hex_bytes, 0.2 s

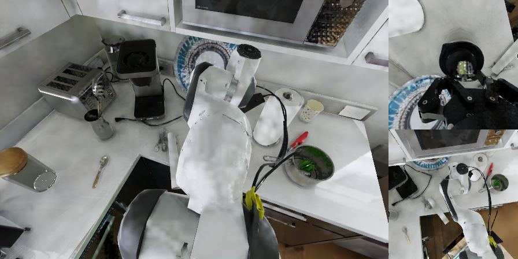R 121 602 538, -9 97 22, -84 4 -53, 64. Camera 815, 0 81 59, 100 0 0

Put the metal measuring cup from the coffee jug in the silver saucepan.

7F78007FF80E7F47FABD4
